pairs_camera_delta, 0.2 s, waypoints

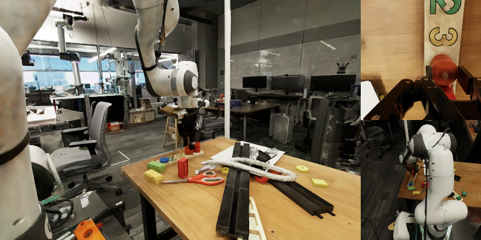R 35 112 770, 1 98 19, -56 -15 81, 36. Camera 319, -3 -98 -21

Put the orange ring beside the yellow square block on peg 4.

position x=+2 y=+0 z=+1 rotation rx=+0.5 ry=+0.0 rz=-0.7 grip=-35
